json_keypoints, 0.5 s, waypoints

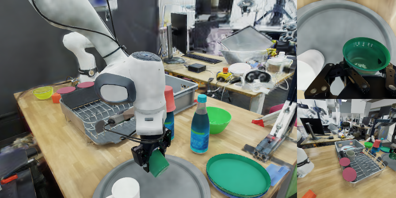R 511 -126 67, 3 2 -100, 99 11 3, 63. Camera 236 -520 515, 51 75 -42, 81 -58 -6
{"arm": {"points": [507.4, -128.4, 187.0, 469.2, -130.4, 65.8, 552.0, -121.6, 68.2]}}

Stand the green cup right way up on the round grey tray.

{"arm": {"points": [520.5, -183.8, 182.5, 508.1, -127.4, 75.2, 550.9, -128.2, 78.4]}}
